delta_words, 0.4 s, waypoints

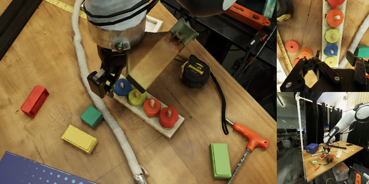R -38 505 280, -1 100 -2, -62 -2 -79, 66. Camera 546, 0 89 45, 100 0 0

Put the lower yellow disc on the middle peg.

R left 28 down 3 away 25 tipaway 1 tipright 1 open 1
